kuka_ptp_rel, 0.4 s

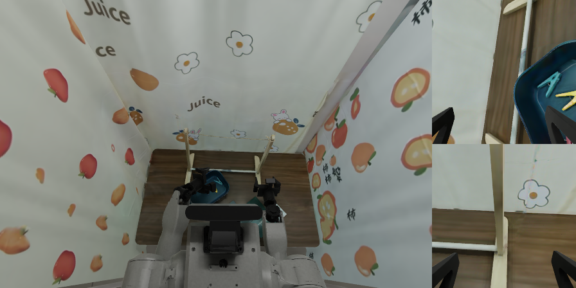R joints 31 -4 -2 126 -3 -26 1, 450 -234 159, 94 2 -34, 3 -100 1, 89. L joints -17 9 -9 -125 -56 -1 57, 455 69 177, 63 -56 -54, -70 -10 -71, 89. Camera 45 13 1304, 47 2 -88, 2 -100 -1

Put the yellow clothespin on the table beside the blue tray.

R: GRIP(88.8)
L: PTP_REL {A1 3.38, A2 1.43, A3 -3.12, A4 0.44, A5 -15.98, A6 -7.12, A7 14.97}
L: GRIP(89.2)
